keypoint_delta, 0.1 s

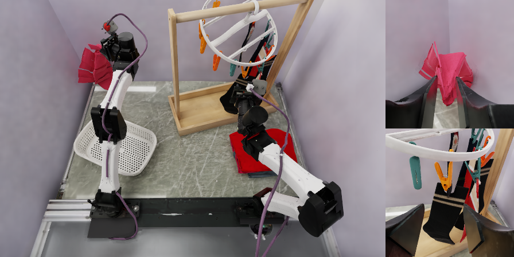R 211 587 546, 11 -19 98, 99 -1 -11, 55. L -384 630 800, -84 1 54, 54 2 84, 27. Camera 957, 2 85 52, 100 -2 0

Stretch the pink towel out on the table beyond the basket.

R500500500505500499496500500 L501498499484498477514499523
